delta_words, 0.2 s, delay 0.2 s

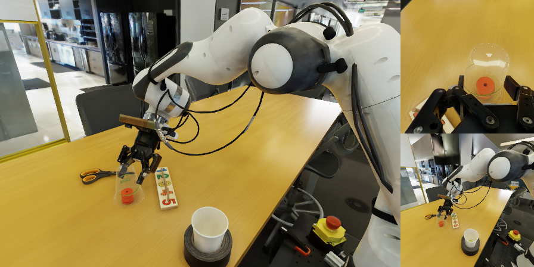R -198 432 534, -28 65 -70, -91 4 40, 69. Camera 516, 2 44 90, 100 -5 0

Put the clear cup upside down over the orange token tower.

R left 7 down 15 away 7 tipaway 1 tipleft 2 close 1
